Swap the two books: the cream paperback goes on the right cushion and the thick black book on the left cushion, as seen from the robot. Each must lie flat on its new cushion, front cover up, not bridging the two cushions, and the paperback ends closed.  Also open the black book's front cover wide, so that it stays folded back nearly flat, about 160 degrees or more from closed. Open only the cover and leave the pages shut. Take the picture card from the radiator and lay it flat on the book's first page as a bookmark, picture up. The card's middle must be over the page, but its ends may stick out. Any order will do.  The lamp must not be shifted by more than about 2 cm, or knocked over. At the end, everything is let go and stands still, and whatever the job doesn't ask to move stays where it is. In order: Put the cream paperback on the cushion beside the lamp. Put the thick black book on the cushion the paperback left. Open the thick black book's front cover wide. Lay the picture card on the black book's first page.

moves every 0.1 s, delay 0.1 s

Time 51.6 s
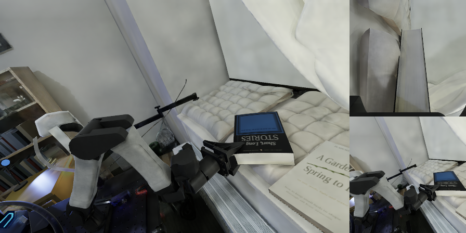C525 R522592347580507559509400500044

R497450507502499492490
R497457506501499491460
R497459505500499490460
R497459505499499490460
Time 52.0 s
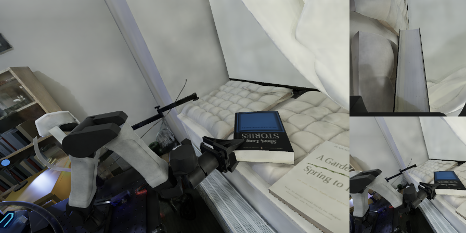C525 R522590347581508559511401497043

R497459505499499489490
R497459505499498489490
R498461504499498489490
R500462503499498490490
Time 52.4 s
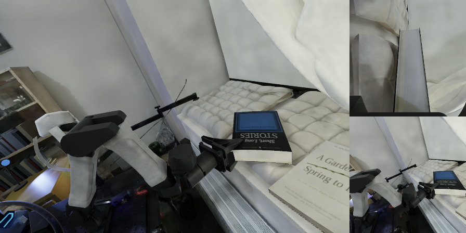C525 R521589348581508559512401497043

R501464502499499490490
R502470501499499491490
R502482501499500494490
R502495500
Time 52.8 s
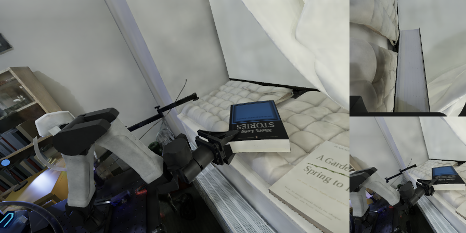C525 R521580348580501560503400497043

R502502499
R502503499
R502503499
R502503499
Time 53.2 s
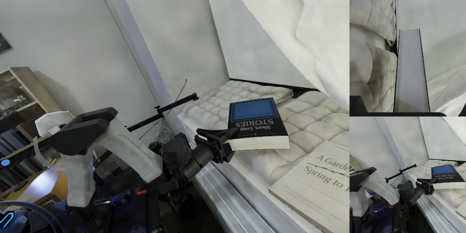C525 R521580349580501560503400498043

R502503499
R502503499
R502503499
R502502499
R502502499
R502502499
R497502513500498500490
R491501526500497500490
R486502538500492501490
R481501544500487501490
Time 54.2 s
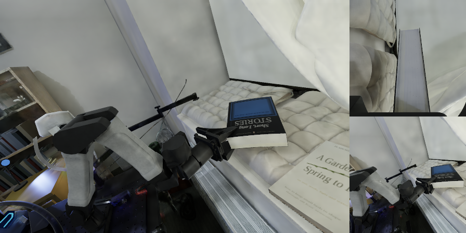C525 R520579355579501562502400498043

R479501542500486501490
R477501540499485501490
R476501540499485501490
R476500539499485501490
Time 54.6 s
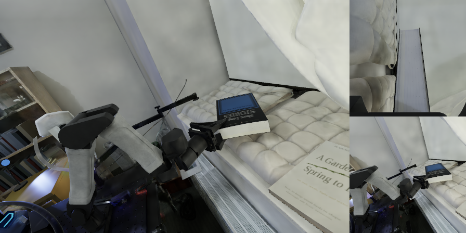C525 R516579368569501572502400499043

R475501541500484501490
R474502542500484501490
R476502538500485501490
R477503538499486501490
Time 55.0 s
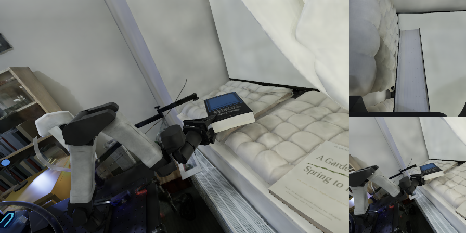C525 R510580382557501582503400499043

R478505539499486501490
R482505535499488501490
R482506537499487501490
R483508538499487501490
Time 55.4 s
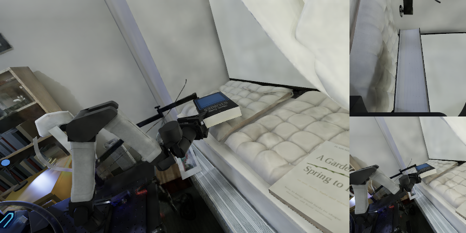C525 R504579394546501589503400500043

R486511533499488501490
R488521527498490503490
R490530519498492504490
R493530511498495504490
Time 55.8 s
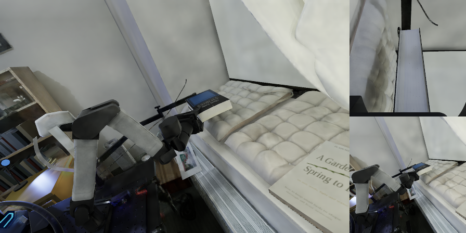C525 R500580404536500593501400500043

R495530505498497504490
R497525502498498503490
R498520502
R498518502
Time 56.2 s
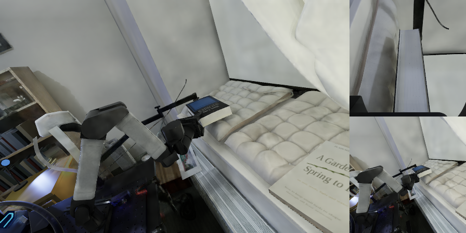C525 R499586405535503594504400502043

R497517501
R497518501
R497519501
R497520501
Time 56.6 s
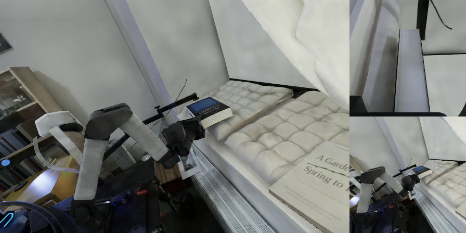C525 R500589405535503594503400502043

R496517501
R496514501
R496511501
R497510501499499501532
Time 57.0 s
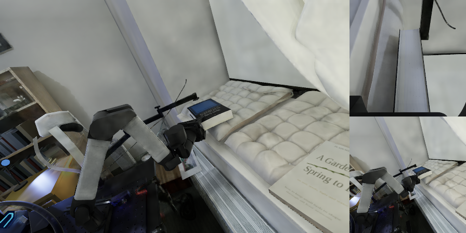C525 R499590405535503594504400502043

R496510501499499501532
R496511501499499502530
R495518500498499505508
R494520500498499506500
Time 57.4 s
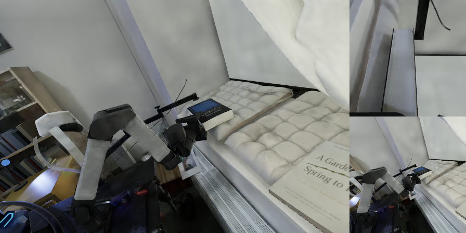C525 R500588405535500594499400501075

R495519500498499506500
R495517500498499506500
R495515499498499505500
R496515499498499505500
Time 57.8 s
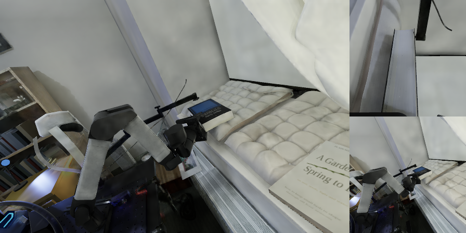C525 R500589405534501594499400501074

R496514499499499505500
R496513499499500505500
R498512498499501504500
R498509497499501504500
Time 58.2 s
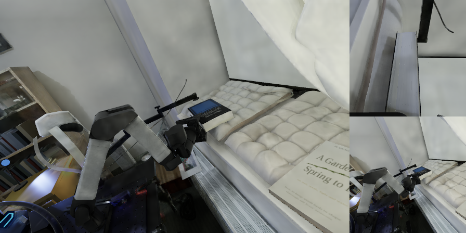C525 R499590406533502594500400502074

R500507497499501503500
R500504498
R501501498
R501501498
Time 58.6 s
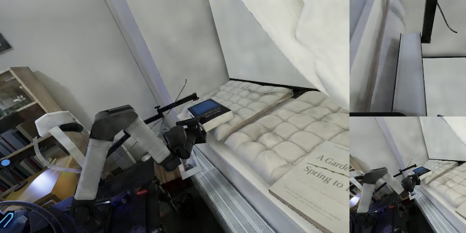C525 R498592405533504594503400503074

R501500498
R502500499
R502499499
R502499499
R501499499
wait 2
R497499487499501500500
R492500474498502501500
R488497465
R491486460499502497500
R490484462500504500500
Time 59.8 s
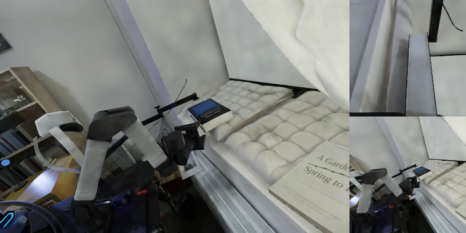C525 R494596397534508594508401506074

R489483468500506503500
R487479484505511512485
R489471497509516519485
R492466504512522525486
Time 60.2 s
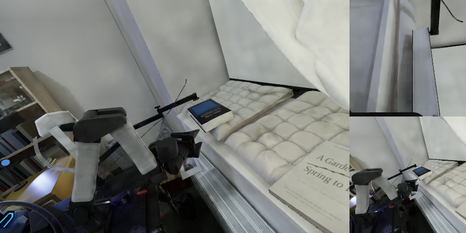C525 R489597389542514590524403504056

R491466509514525528492
R493469507516527529486
R495473504518529529493
R497476505520530528486
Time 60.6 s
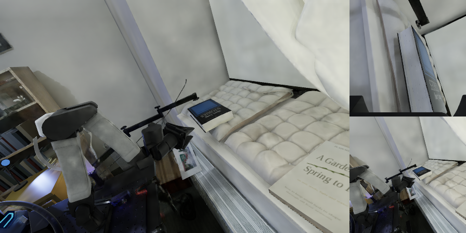C525 R483592394554523581555417487034

R497477509523531527494
R500476517528532524487
R504472524532534521495
R507472528536535518489
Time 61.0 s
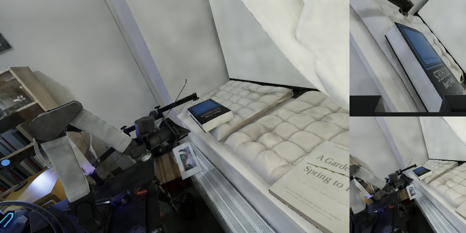C525 R478592400567529568569442457016

R507477529537536517495
R507486528537536517492
R506493528536536518500
R507498523532532514494
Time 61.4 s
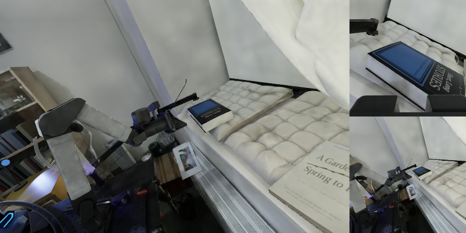C525 R478590411582525551557473422002

R509498520530528508500
R512504512524519500500
R514509508518512493500
R510506504510507494500
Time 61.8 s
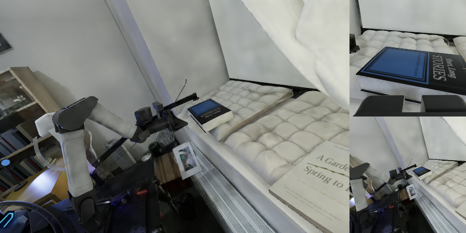C525 R480593416591516538539498408000

R505503502503503498500
R503493503503502498500
R503487505504501497500
R503488505503500497500
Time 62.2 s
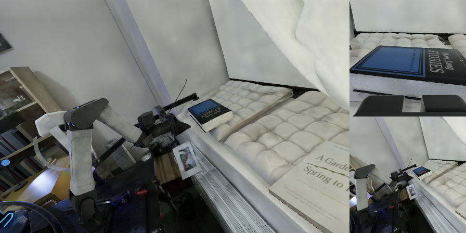C525 R481597415592516535536498407000

R502488506503500497500
R502490506502500498500
R502491505
R501493504
